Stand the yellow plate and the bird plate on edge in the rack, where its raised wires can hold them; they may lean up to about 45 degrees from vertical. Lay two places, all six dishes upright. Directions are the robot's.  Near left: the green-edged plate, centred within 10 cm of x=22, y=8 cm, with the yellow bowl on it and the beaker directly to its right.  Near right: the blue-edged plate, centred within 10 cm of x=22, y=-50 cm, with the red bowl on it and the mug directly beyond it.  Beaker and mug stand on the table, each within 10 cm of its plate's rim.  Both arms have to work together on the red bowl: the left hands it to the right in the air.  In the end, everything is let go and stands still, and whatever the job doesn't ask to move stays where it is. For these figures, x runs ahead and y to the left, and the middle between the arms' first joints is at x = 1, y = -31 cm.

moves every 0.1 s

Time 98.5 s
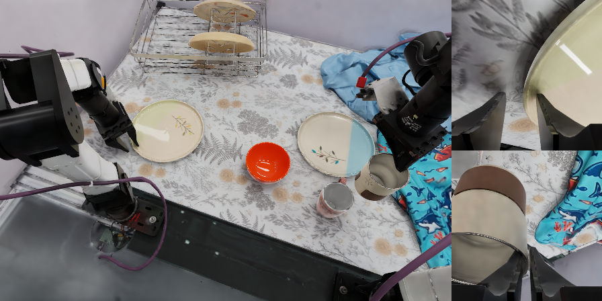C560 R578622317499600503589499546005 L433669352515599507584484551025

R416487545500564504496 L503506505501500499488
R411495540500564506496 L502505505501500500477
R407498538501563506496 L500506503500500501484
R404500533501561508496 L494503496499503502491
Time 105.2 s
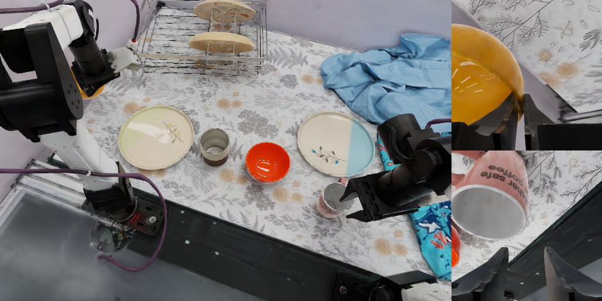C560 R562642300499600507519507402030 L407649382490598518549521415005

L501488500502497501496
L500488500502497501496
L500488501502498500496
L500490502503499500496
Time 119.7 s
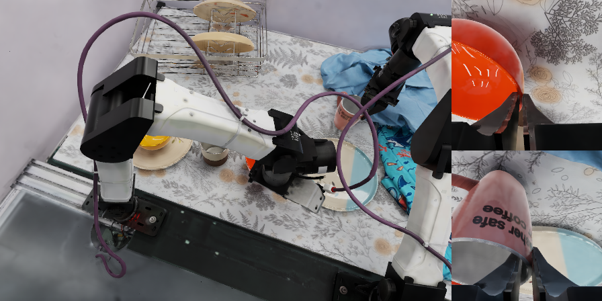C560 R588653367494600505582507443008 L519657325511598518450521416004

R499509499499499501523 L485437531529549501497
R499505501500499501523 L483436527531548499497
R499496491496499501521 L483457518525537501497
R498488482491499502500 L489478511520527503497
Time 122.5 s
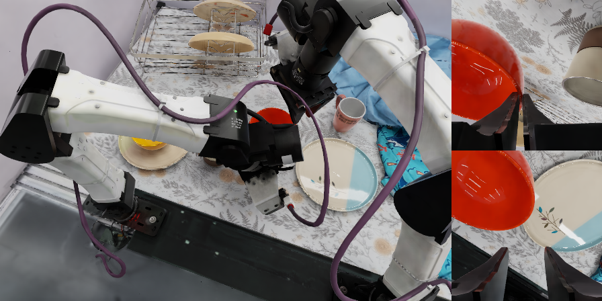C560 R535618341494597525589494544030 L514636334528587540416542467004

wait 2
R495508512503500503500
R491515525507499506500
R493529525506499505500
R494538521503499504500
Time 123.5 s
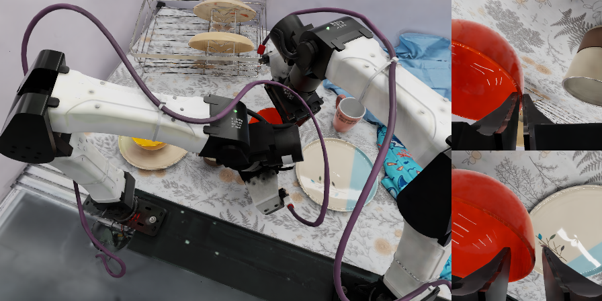C560 R534633346494596526589493545020 L514636334528587540416542467004

R498503506501500503474
R499502504500500503485
R499503502499501502492
R498502501 L501500500
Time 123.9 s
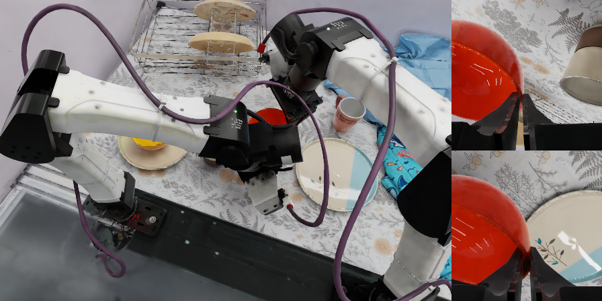C560 R534634347493596527589494545005 L513636334528588539415542467004

R498501502500500502500 L502500500500501500529
R497499503 L501501500500501500529
R497497503501500503496 L491494497500499504526
R497496503502500503496 L480488493500498507500
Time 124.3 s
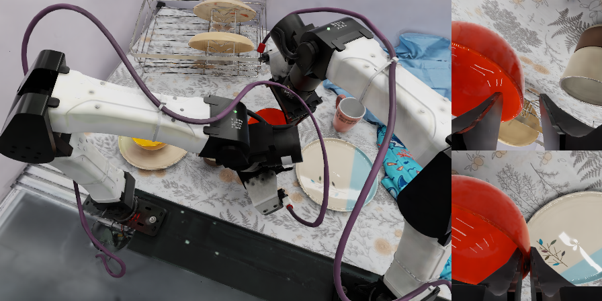C560 R533634347492596527589495546005 L512636334526588539415540467032

R509501501499487497496 L469472502500491505500
R522506498496473491496 L463456513500485500500
R544516495489455486496 L448454534500474497510
R563527492482443481496 L434462549501466497510
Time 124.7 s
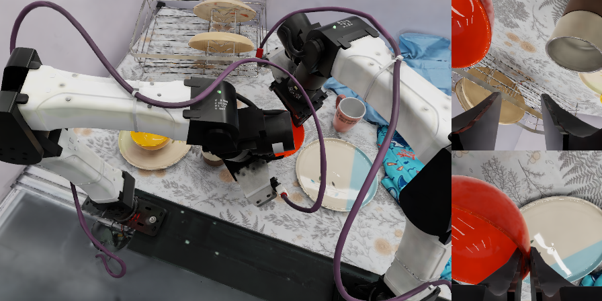C560 R540634348492597524575490565005 L503626337522588542420541456037

R572537489476437482496 L418477555500460501514
R574545487472434484496 L413485550500459503508
R563549483470439490496 L409490538499459503512
R553548480471446496496 L405493528499459503508
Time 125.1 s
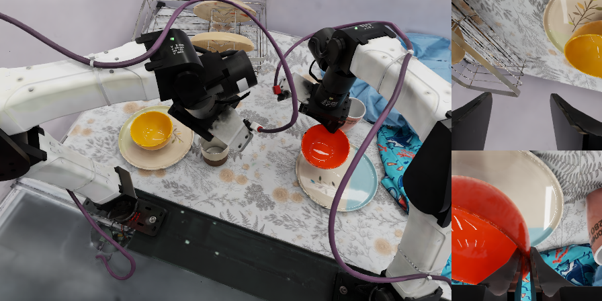C560 R562645348499600502530498595005 L478621354504588548447542427052

R537545482476459500496 L401496515499458504513
R525544484481470502496 L400498505498457504508
R512537484485481502496 L408500494498459503512
R504530486488488501496 L416501488498461503507
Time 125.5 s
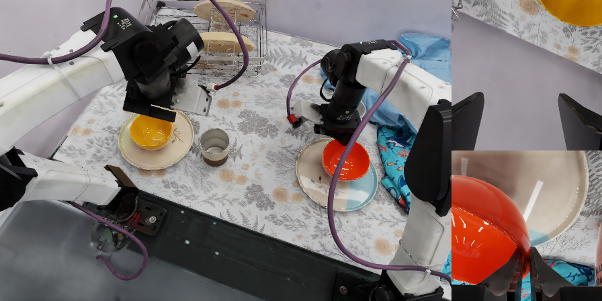C560 R571654344501599488505511599005 L452619358486588546479543412063

R499522491492494501496 L439501485498471502507
R498518494493497501496 L457502486498479502500
R498516493493498501528 L477502490498489502500
R498514491493499501528 L487503493497494503500
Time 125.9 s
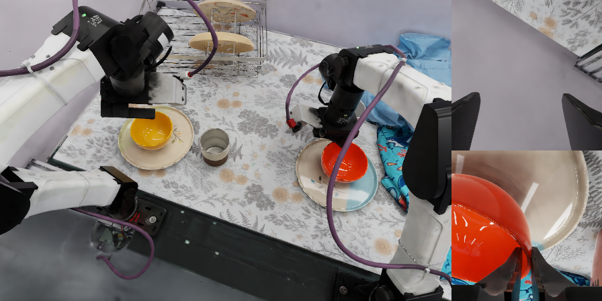C560 R571657345500599488499512599007 L437618355475587542502544410069

R500500484489499500524 L492503495497496503500
R502488478485500499500 L493503496497497502500
R501469486489500499510 L494503496498497502500
R500455496493500500510 L494503497498497502500
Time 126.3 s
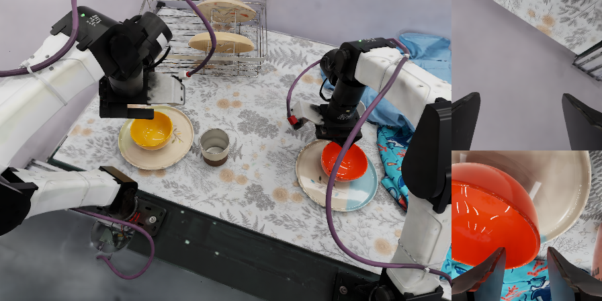C560 R571652345500599487499513599038 L436619355474587541503543410069

R499455497496500500524 L495502497498498502500
R500460492496500500517 L496501498
R502473486495500500524 L498501499
R502477485495500500513
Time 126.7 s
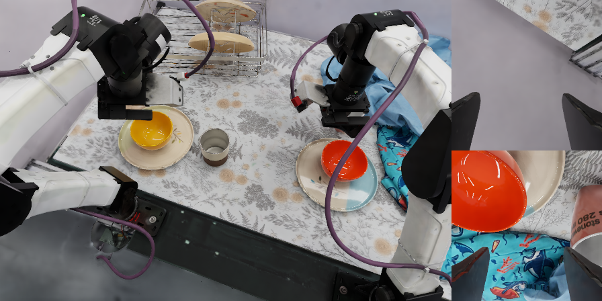C560 R570641348500600491498509600061 L435619354472588539504542409069

R502483487496500500509
R501486489496500500500
R501490489496500500500
R501491490496500500500
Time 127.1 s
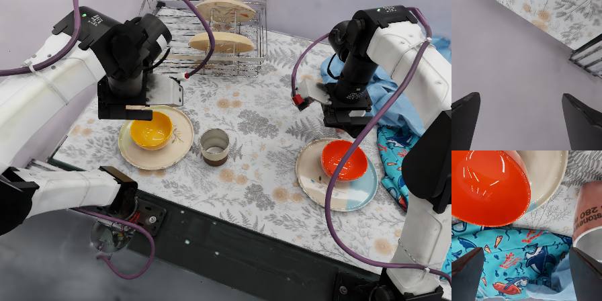C560 R570639348500600491498509600070 L435619354472588539504542409069

R501492490497500500500
R501492490497500500500
R501493491
R501494493
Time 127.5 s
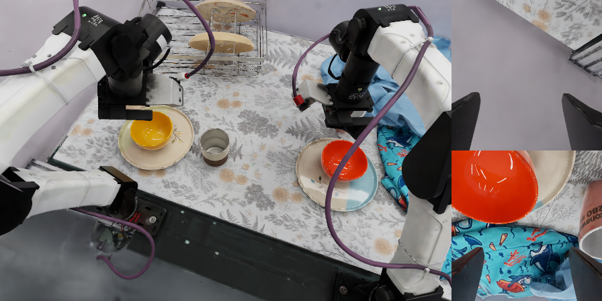C560 R570638346500599489498511599070 L435619354472588539504542409069

R500495496
R500498498
hold
hold
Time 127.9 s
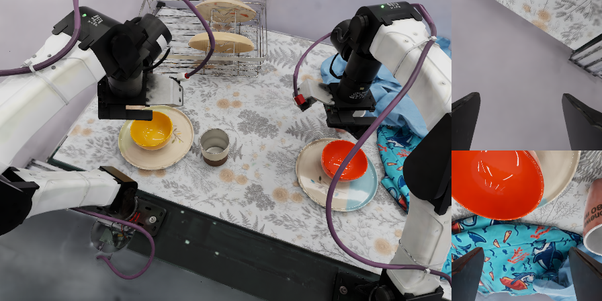C560 R570636345500599488498512599070 L435619354472588539504542409069

hold
hold
hold
hold
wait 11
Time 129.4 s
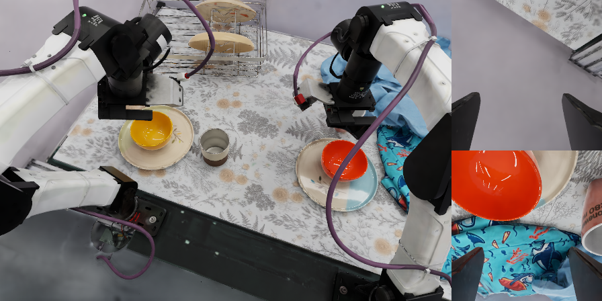C560 R570636345500599488498512599070 L435619354472588539504542409069

hold
hold
hold
hold
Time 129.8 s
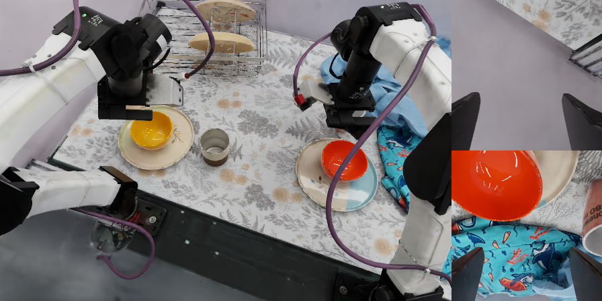C560 R570637345500599488498512599070 L435619354472588539504542409069

done
